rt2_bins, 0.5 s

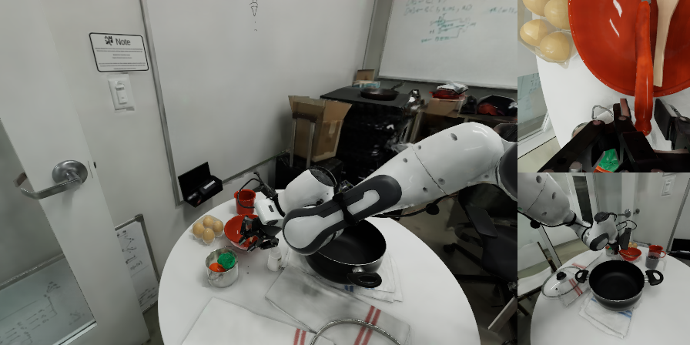R 835 66 66, 55 22 -81, -74 -33 -59, 31. Camera 449 519 631, 53 -71 -46, -80 -60 1

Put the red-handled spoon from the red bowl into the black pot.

0 128 128 128 128 128 128 255
